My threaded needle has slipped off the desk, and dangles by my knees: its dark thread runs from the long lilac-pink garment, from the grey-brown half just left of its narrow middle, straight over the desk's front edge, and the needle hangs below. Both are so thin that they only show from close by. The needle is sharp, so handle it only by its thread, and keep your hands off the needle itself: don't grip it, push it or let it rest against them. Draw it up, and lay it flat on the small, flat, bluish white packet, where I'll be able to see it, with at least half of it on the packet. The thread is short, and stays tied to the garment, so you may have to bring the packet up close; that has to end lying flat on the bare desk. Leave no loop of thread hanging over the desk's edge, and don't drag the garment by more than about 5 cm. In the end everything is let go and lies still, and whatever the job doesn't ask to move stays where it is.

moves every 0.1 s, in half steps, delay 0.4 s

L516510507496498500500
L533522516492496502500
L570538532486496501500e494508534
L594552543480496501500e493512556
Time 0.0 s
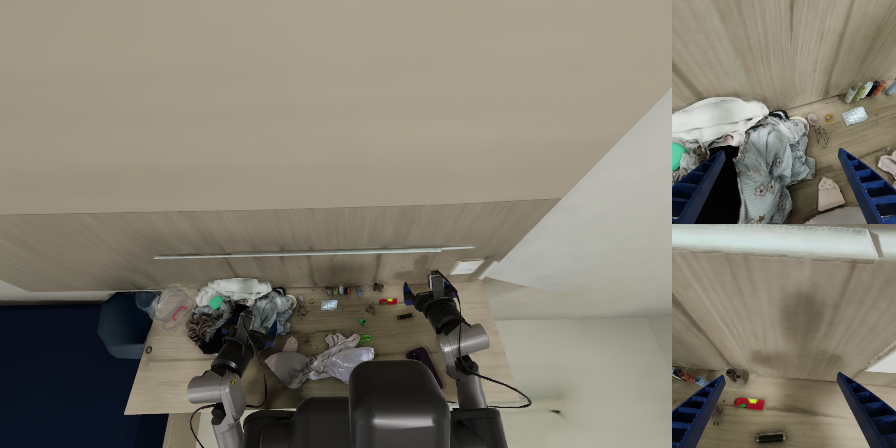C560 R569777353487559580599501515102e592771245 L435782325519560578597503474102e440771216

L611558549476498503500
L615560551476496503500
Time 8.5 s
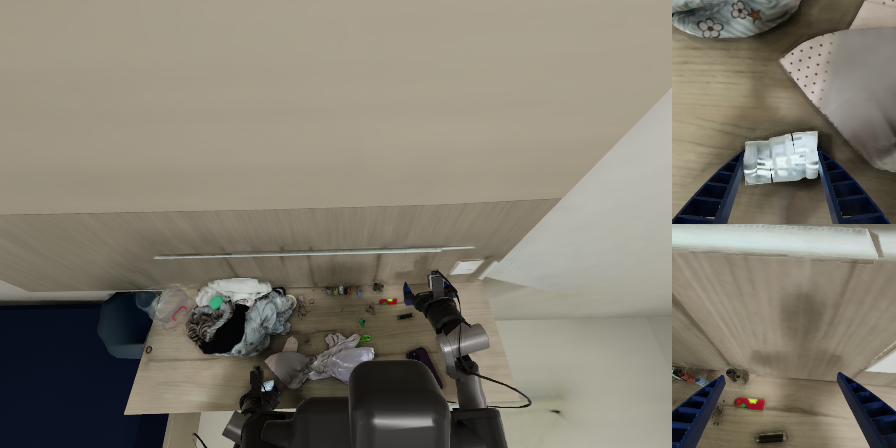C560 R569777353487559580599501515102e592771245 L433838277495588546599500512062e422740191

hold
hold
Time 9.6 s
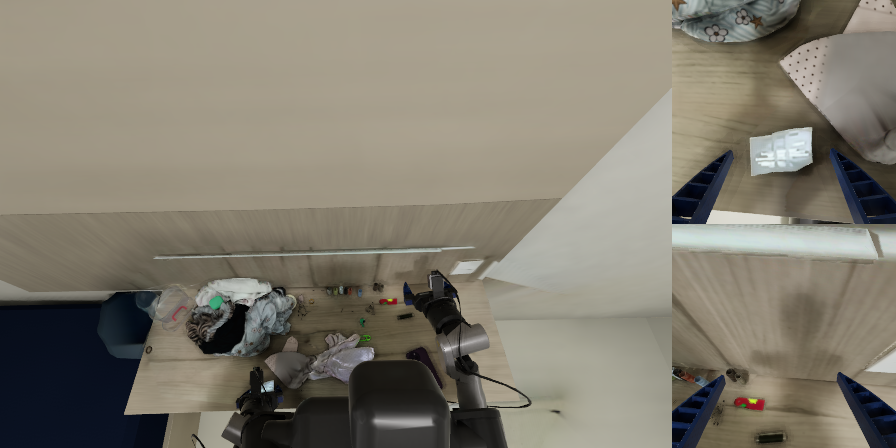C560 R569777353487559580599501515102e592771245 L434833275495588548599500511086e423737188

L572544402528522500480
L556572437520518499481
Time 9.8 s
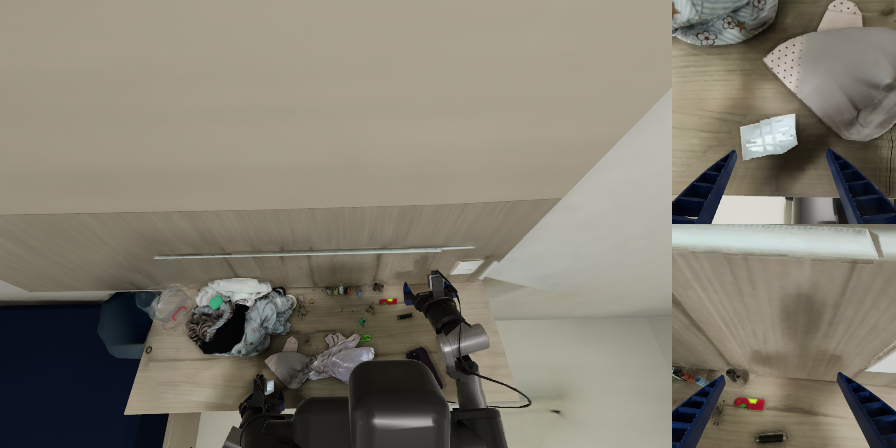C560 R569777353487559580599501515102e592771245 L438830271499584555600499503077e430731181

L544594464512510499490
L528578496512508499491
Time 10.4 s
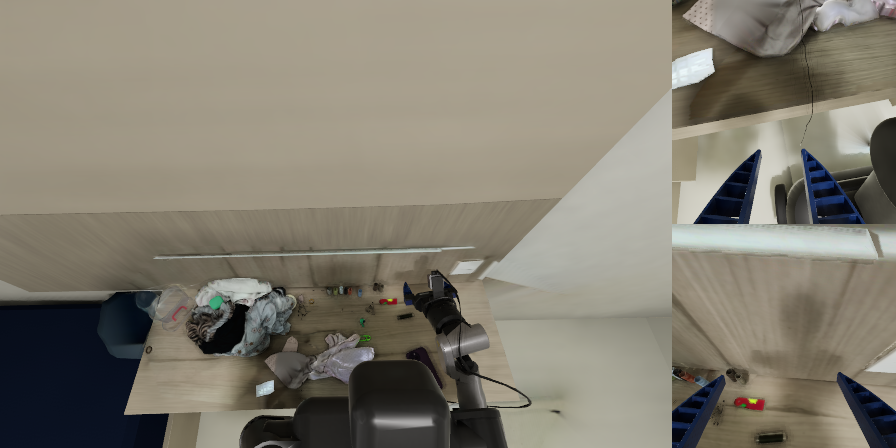C560 R569777353487559580599501515102e592771245 L456844249512567574599500484035e447735176

hold
hold
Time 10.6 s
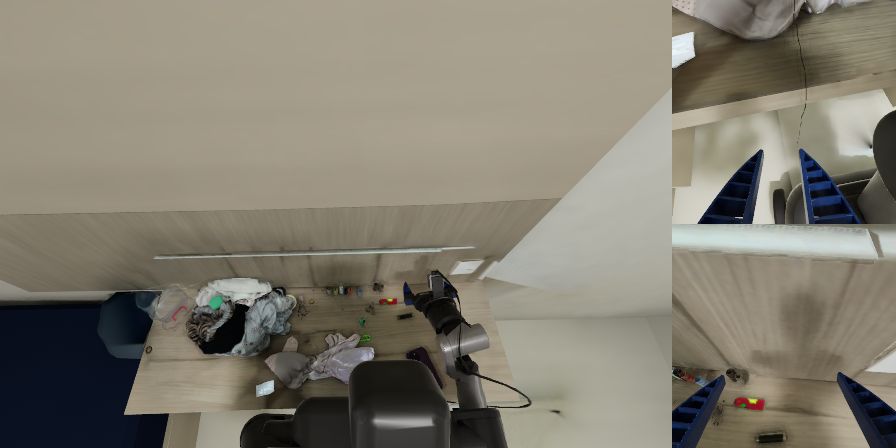C560 R569777353487559580599501515102e592771245 L457849249512565575599500483031e446740178

L507514510
L515528519
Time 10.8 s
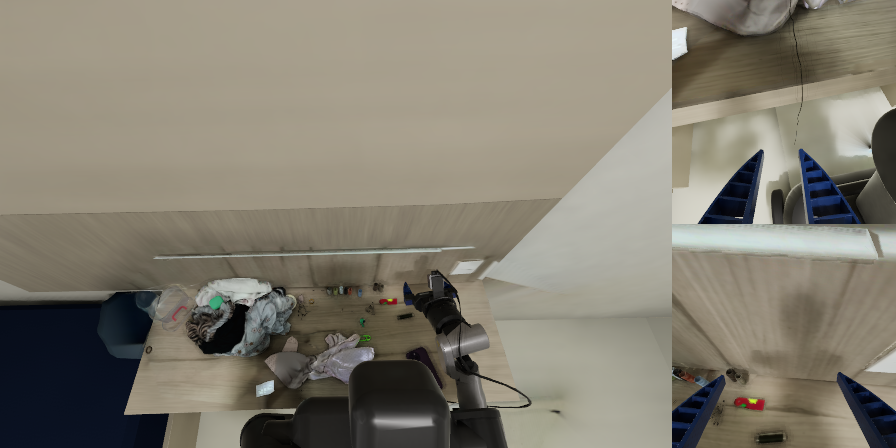C560 R569777353487559580599501515102e592771245 L458850249513565575599500483031e446741179

L522538527
L524542529e496544530
L522542531e492544534
L522538529
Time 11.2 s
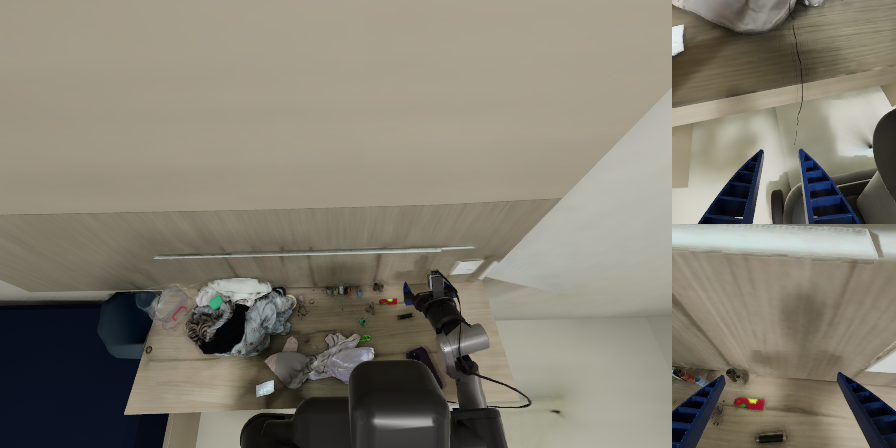C560 R569777353487559580599501515102e592771245 L459852250513565575599500483031e446743180

L516530529
L510526527
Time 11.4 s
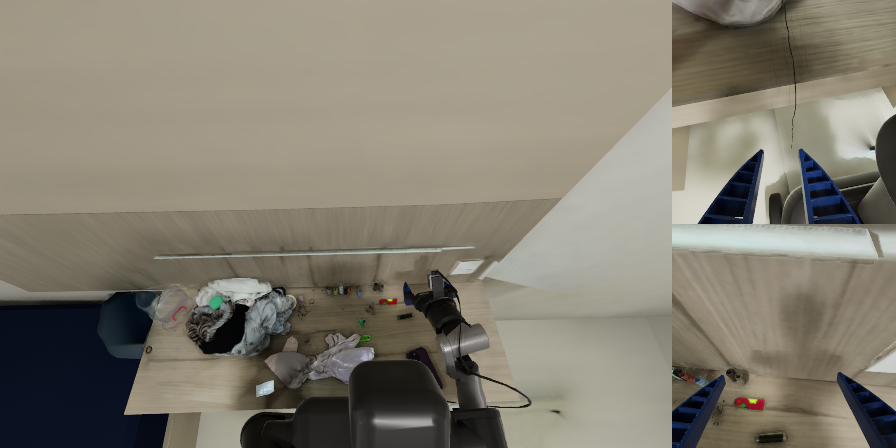C560 R569777353487559580599501515102e592771245 L461856253513565575599500483031e447747182

L507522524
L505520524e491522523
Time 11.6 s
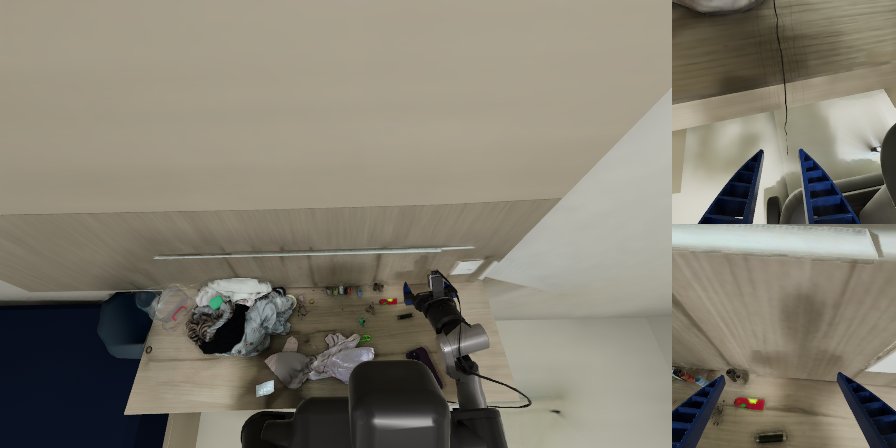C560 R569777353487559580599501515102e592771245 L462859255513565575599500483031e446750185

L503512516e489514517
L504504506
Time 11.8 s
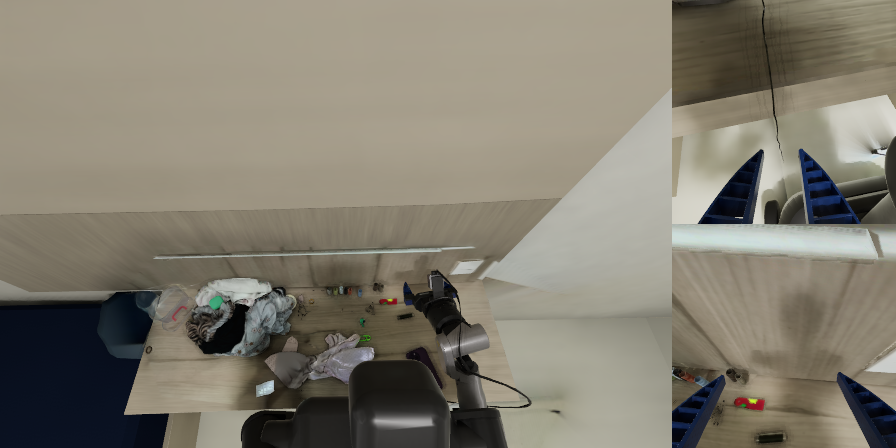C560 R569777353487559580599501515102e592771245 L464863258513565575599500483031e448754188

hold
hold
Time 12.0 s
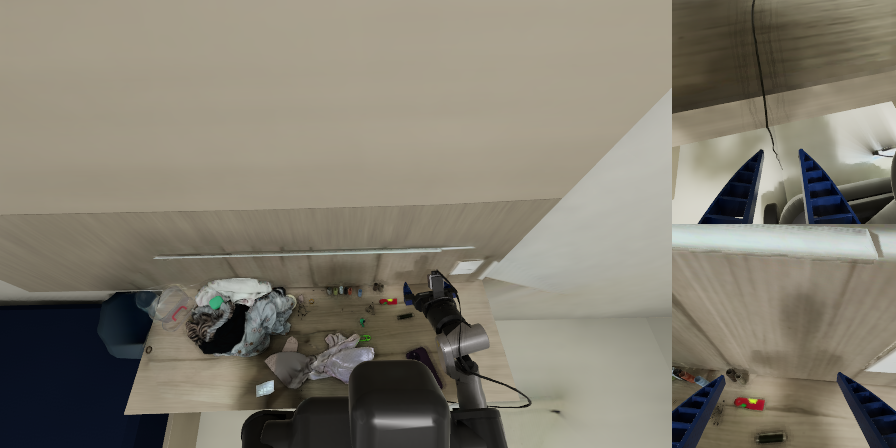C560 R569777353487559580599501515102e592771245 L465865260513565575599500483031e448756190

hold
L500500502500502500469
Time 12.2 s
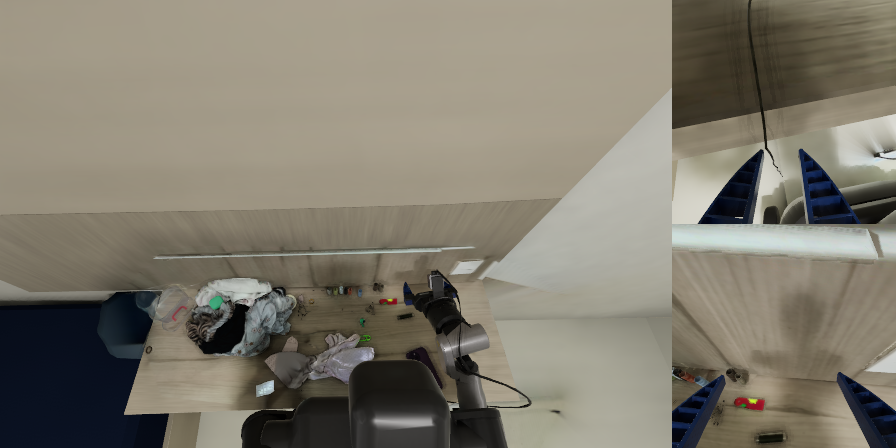C560 R569777353487559580599501515102e592771245 L465866262513564575599500483031e447757192

L500500502500502500469
L500500500500500500483
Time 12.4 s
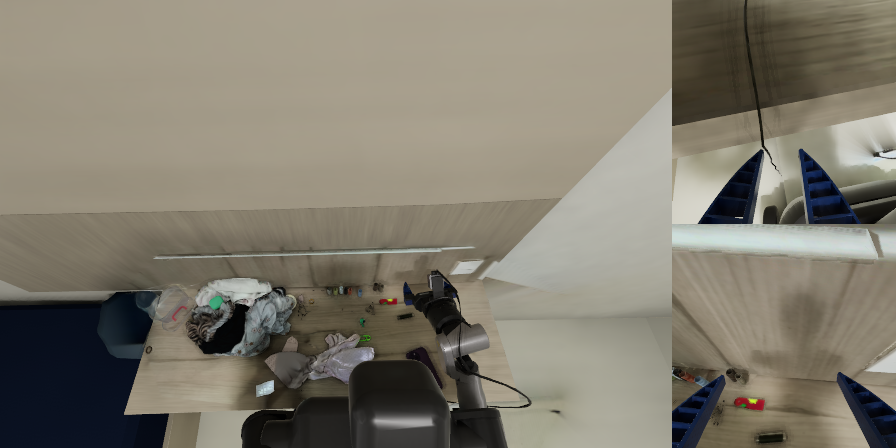C560 R569777353487559580599501515102e592771245 L465866262513565575599500483031e447757192

hold
hold
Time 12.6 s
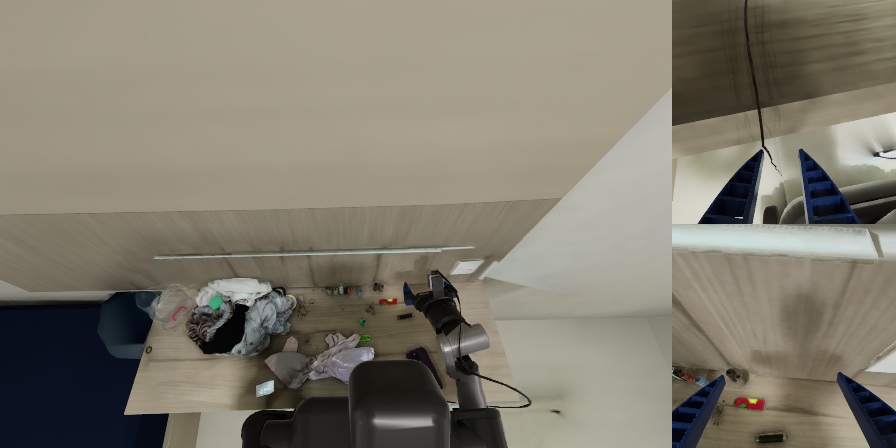C560 R569777353487559580599501515102e592771245 L465866262513564575599500483025e447757192

hold
L498496496
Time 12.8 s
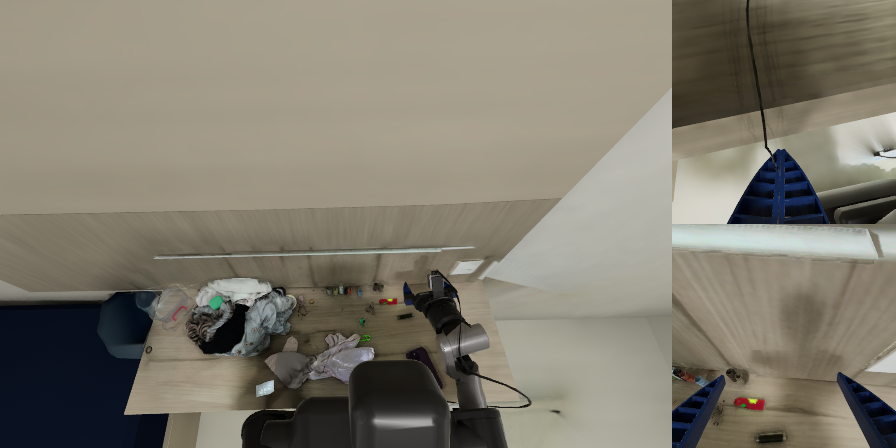C560 R569777353487559580599501515102e592771245 L465866262513564575598500482000e446757192

L496492492
L493474484
L489460477
L479434479
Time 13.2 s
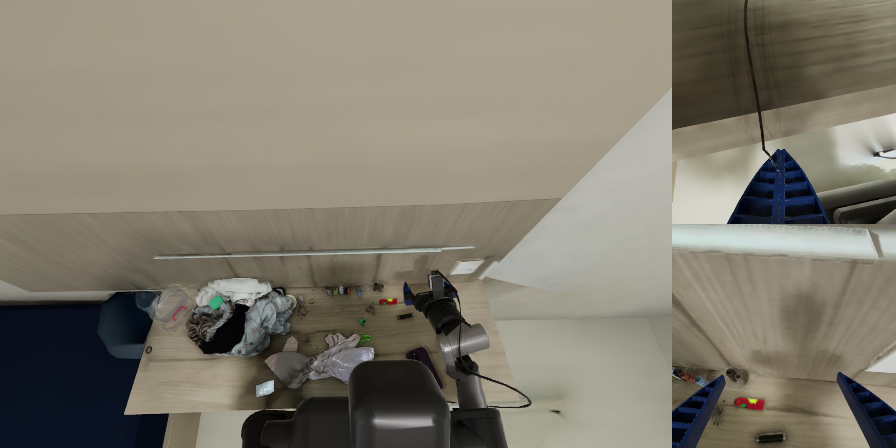C560 R569777353487559580599501515102e592771245 L465866262513564575598500482000e446757192

L471414482500498500500
L465394490
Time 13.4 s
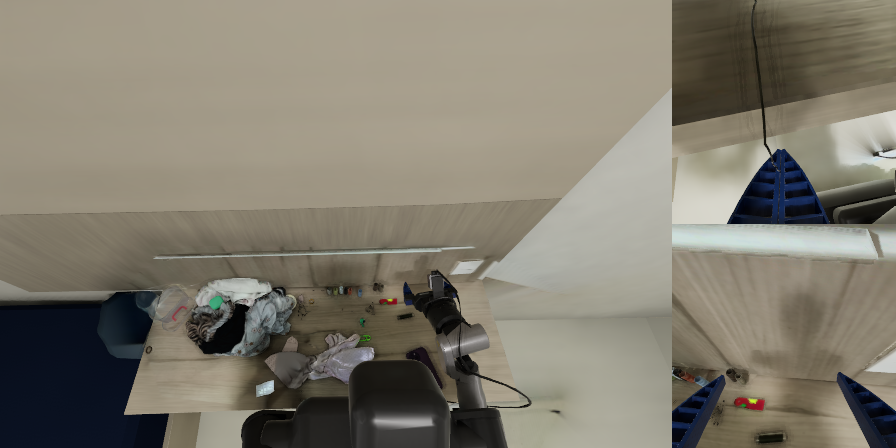C560 R569777353487559580599501515102e592771245 L465864261513564575598500483000e446756190

L462384492498496502500
L460382498
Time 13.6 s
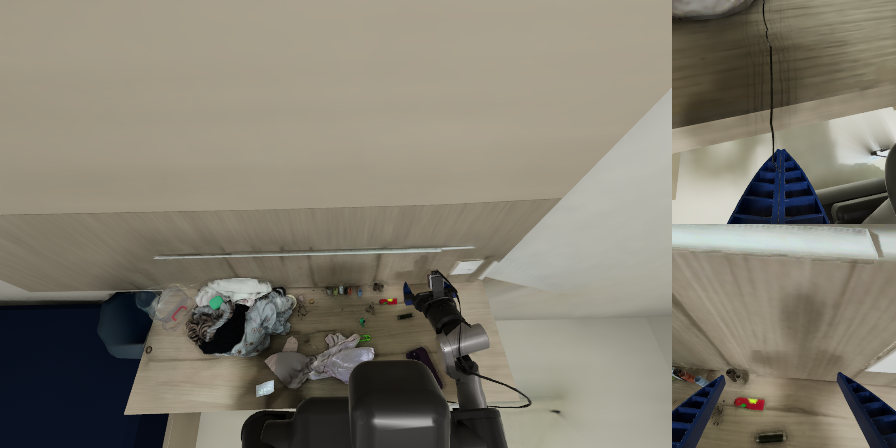C560 R569777353487559580599501515102e592771245 L464859259514564575598500482000e444751187

L462386498
L470410500500498500500
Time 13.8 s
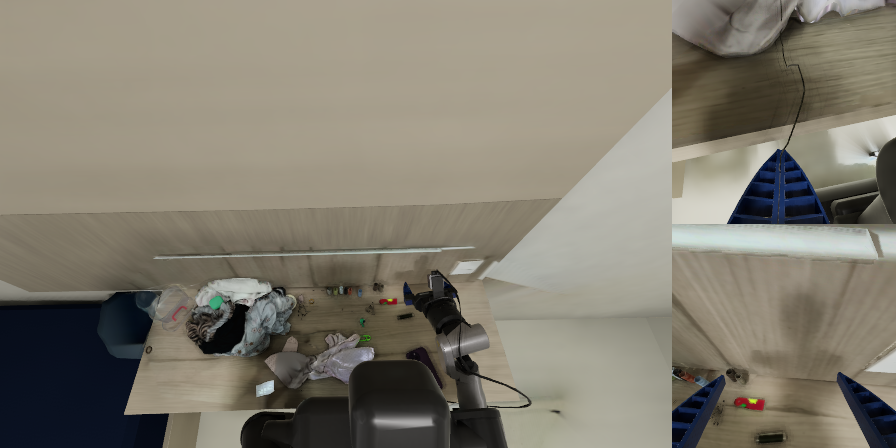C560 R569777353487559580599501515102e592771245 L461850258513564576599500483000e442743182

L476430499
L484458499
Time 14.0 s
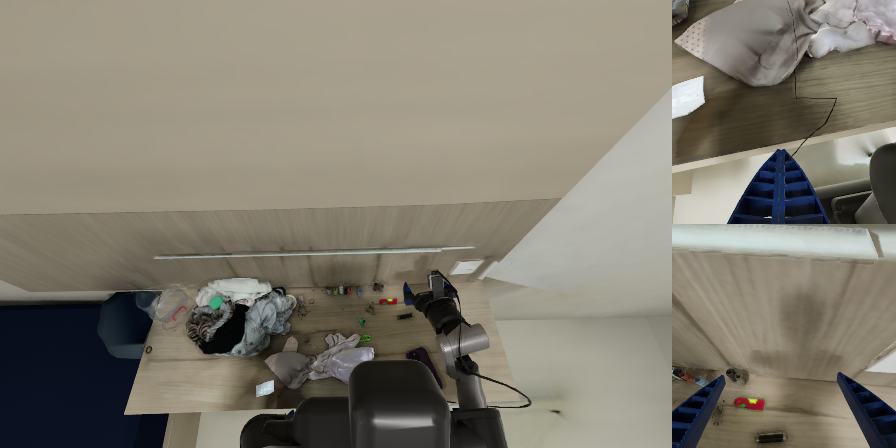C560 R569777353487559580599501515102e592771245 L457838258512565575599500484000e440733177

L492476500
L496490500
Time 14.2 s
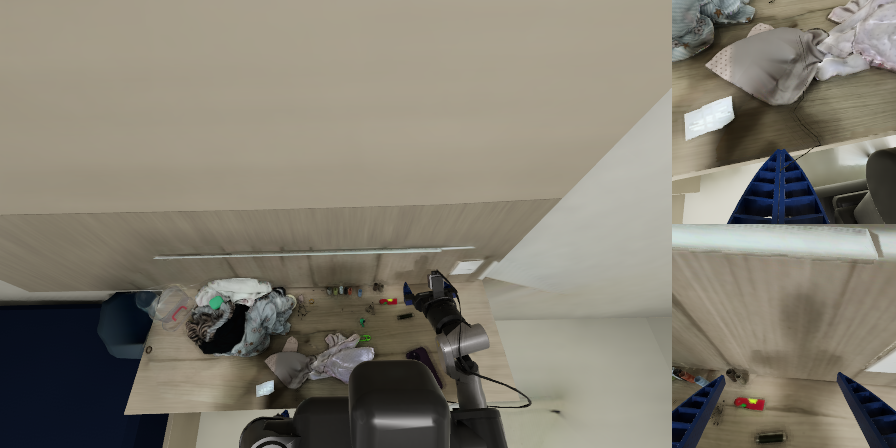C560 R569777353487559580599501515102e592771245 L454829258512565575599500484000e439725175

L498496500
hold
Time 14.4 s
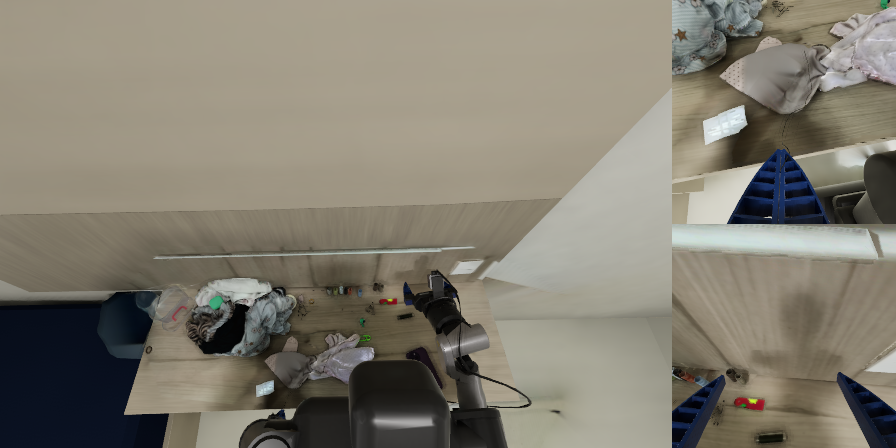C560 R569777353487559580599501515102e592771245 L452821258511564576599500485000e437718174

hold
hold
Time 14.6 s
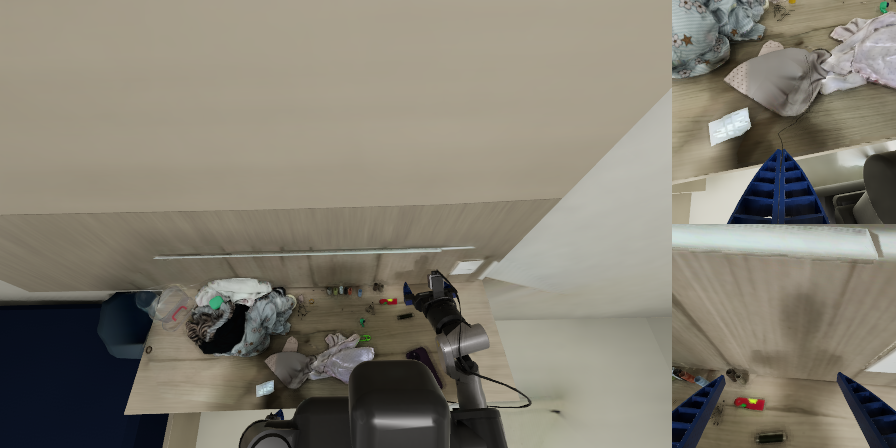C560 R569777353487559580599501515102e592771245 L451819258511565576599500485000e437716174

hold
hold
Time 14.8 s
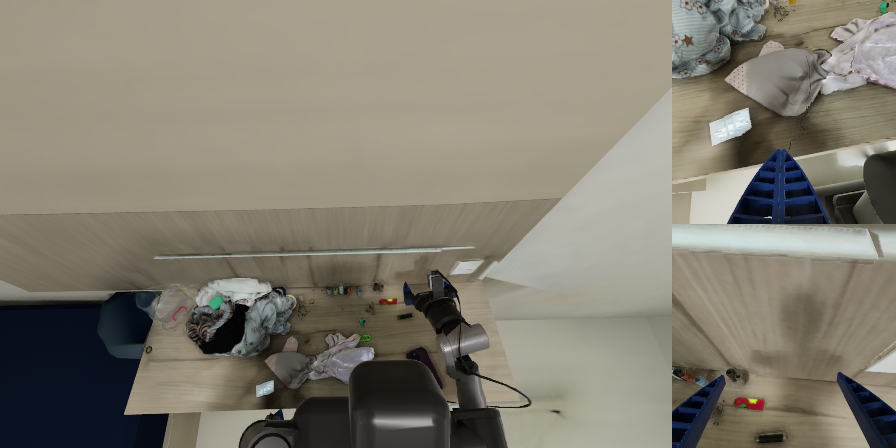C560 R569777353487559580599501515102e592771245 L451819258511565575599500485000e437716174

hold
hold
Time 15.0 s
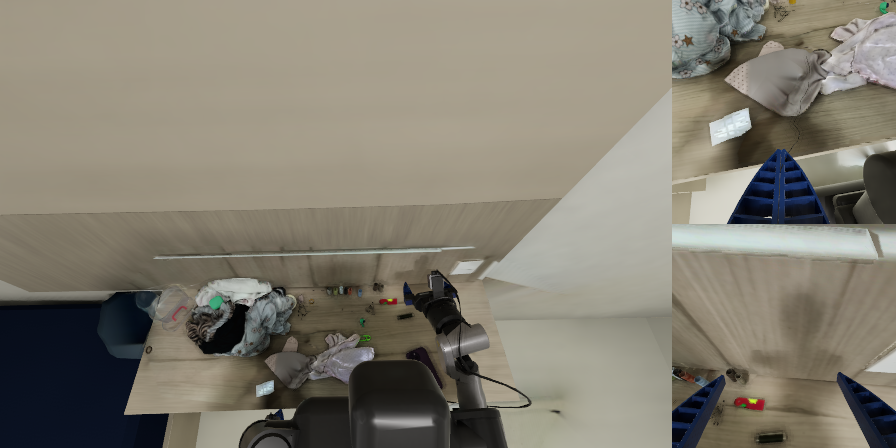C560 R569777353487559580599501515102e592771245 L451819258511565575599500485000e437716174

hold
hold
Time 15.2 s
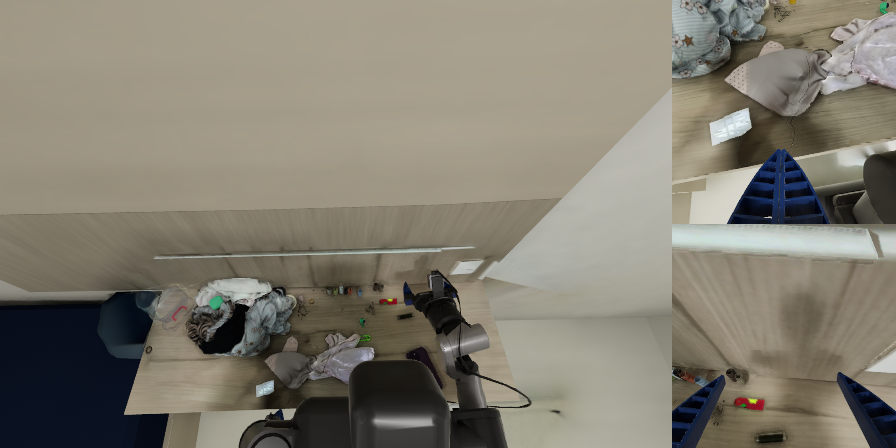C560 R569777353487559580599501515102e592771245 L451819258511565575599500485000e437715174

hold
hold
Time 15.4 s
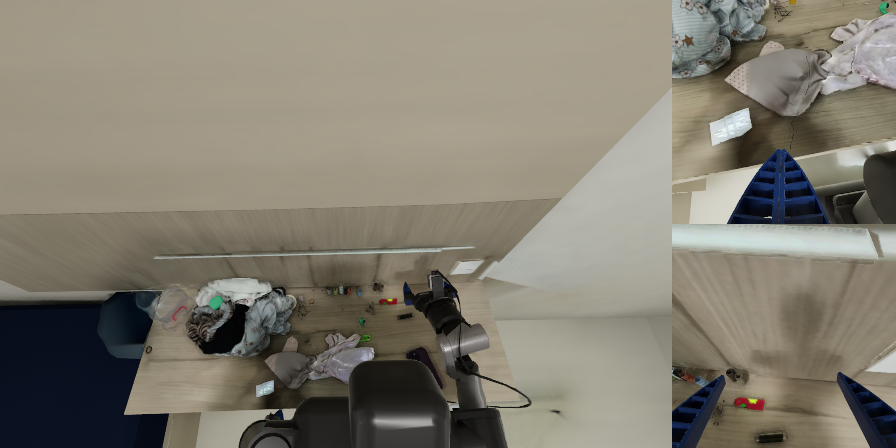C560 R569777353487559580599501515102e592771245 L451819258511565575599500485000e437715174

hold
hold
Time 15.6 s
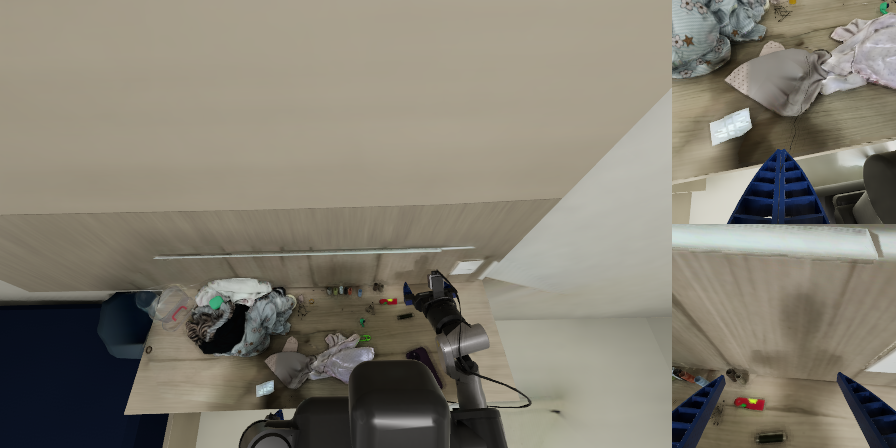C560 R569777353487559580599501515102e592771245 L451819258511565575599500485000e437715174

hold
hold
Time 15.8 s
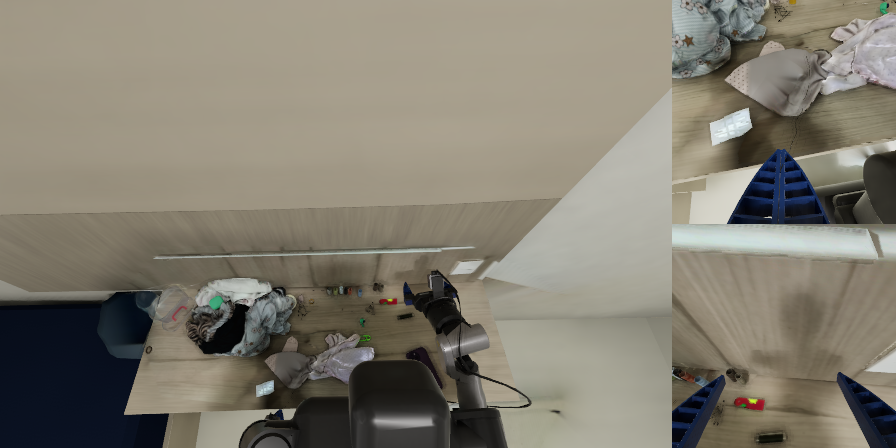C560 R569777353487559580599501515102e592771245 L451819258511565575599500485000e437715174

hold
L496500502
L494500504
L483500511500498500500
L473500518
L456500532502496500500
L446502537502496500500
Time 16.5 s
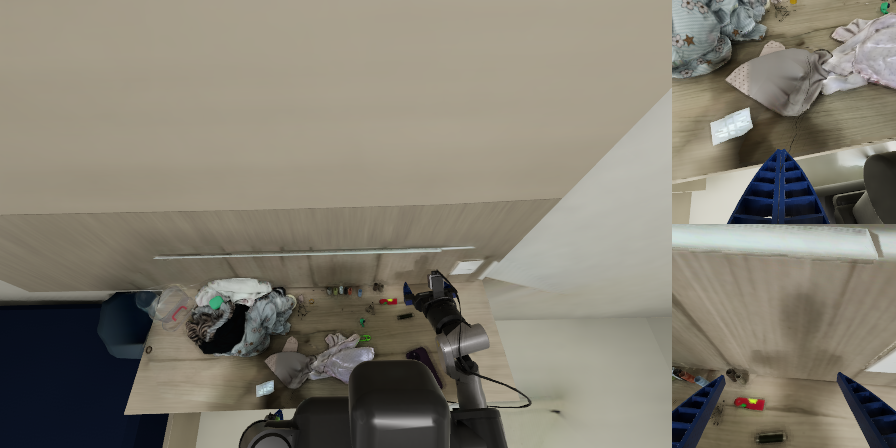C560 R569777353487559580599501515102e592771245 L451819258511565575599500486000e436715174

L437504542502496502500
L433504544500496502500
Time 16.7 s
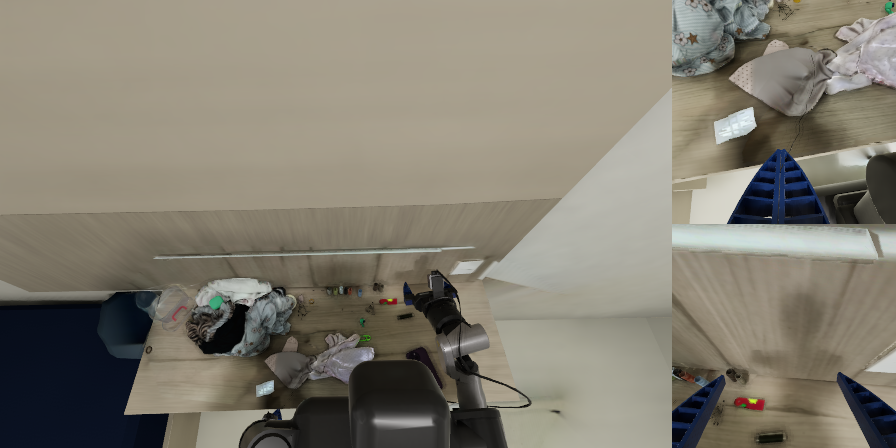C560 R569777353487559580599501515102e592771245 L448819259510565575599500487000e435716174

L439504547500496502500
L447504545502496502500
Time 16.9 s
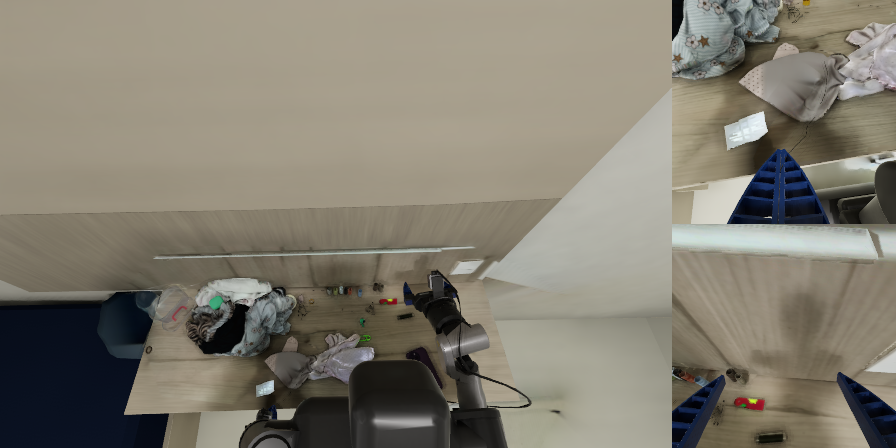C560 R569777353487559580599501515102e592771245 L445819261510565575599499488000e434716175

L466504542
L478506539
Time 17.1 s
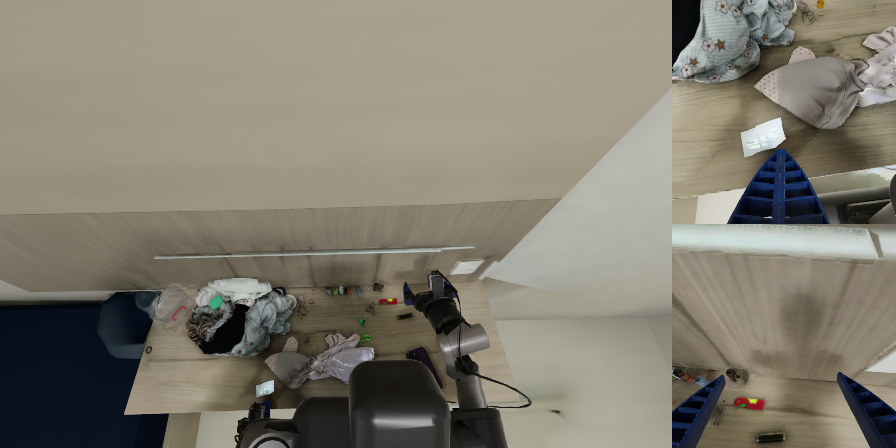C560 R569777353487559580599501515102e592771245 L437820266508565576600499490000e430718177

L498508534
L512510529
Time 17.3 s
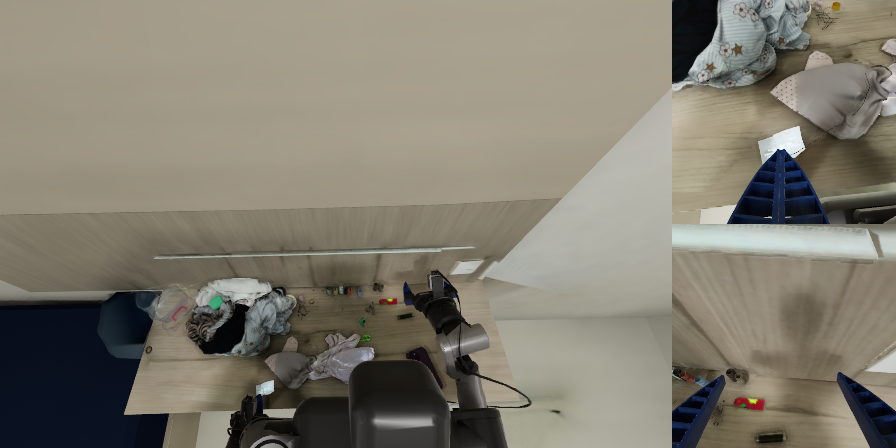C560 R569777353487559580599501515102e592771245 L431820270506565576600500492000e427720179

L527512520
L535512516
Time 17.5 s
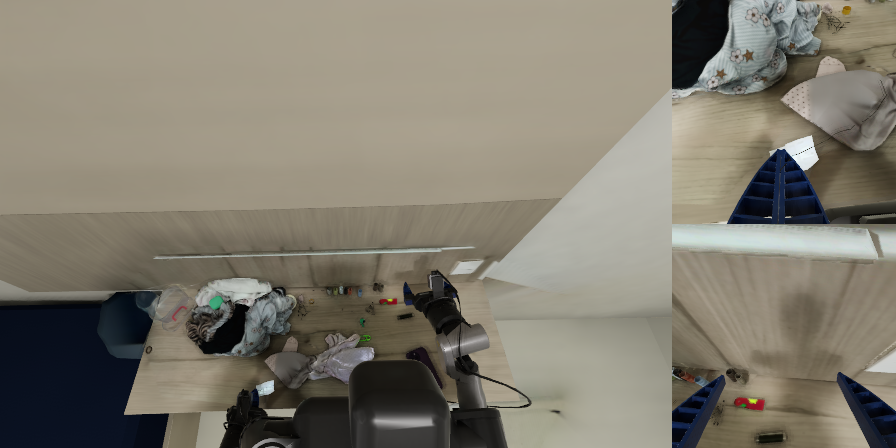C560 R569777353487559580599501515102e592771245 L428821274506565576600500493000e426723180

L539518512
L539520510
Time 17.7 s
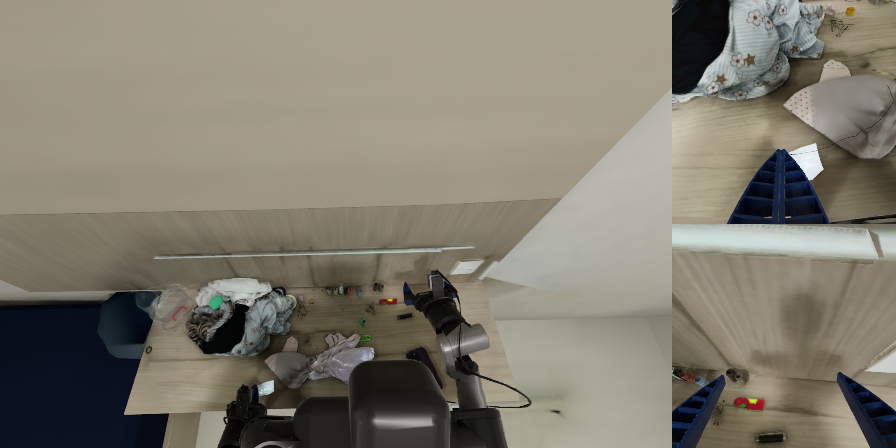C560 R569777353487559580599501515102e592771245 L428822277505565576600500493000e426725181

L538526508
L534532506
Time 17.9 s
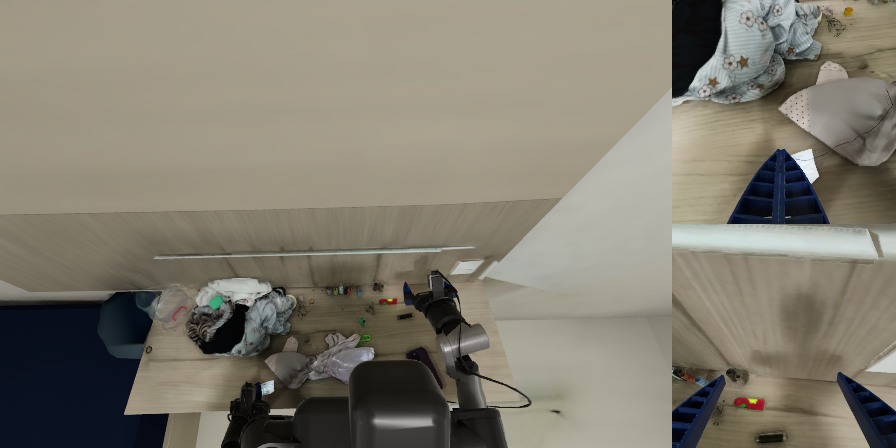C560 R569777353487559580599501515102e592771245 L431823279505565576600500493000e429729181

L530534506
L526536505
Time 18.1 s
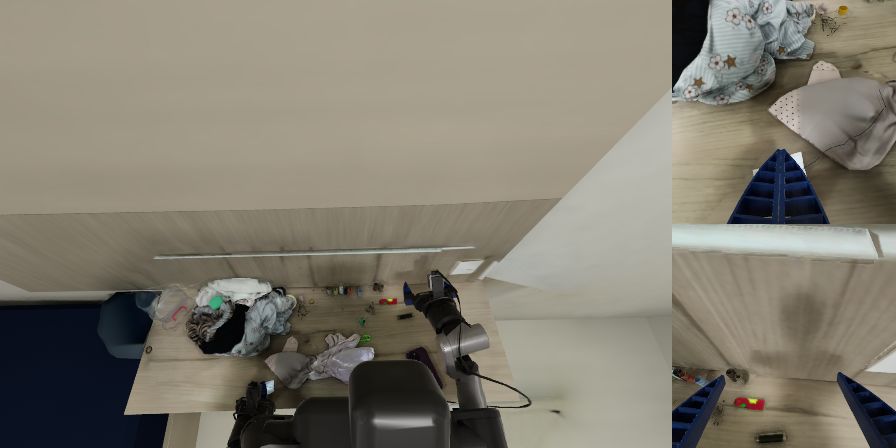C560 R569777353487559580599501515102e592771245 L435825280505564576600500493000e432732180

L518532505
L514526505
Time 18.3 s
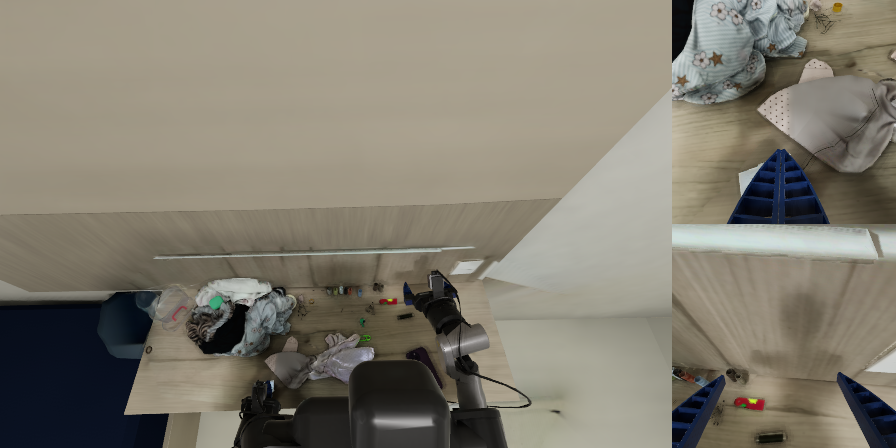C560 R569777353487559580599501515102e592771245 L438827280505564576600500493000e436735180

L510518503
L508512502
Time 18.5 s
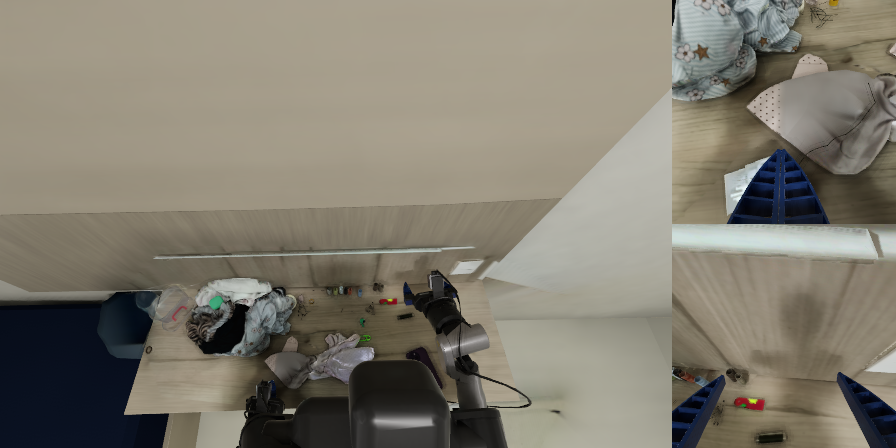C560 R569777353487559580599501515102e592771245 L441831281505565576600500493000e438738180

L504506502
hold
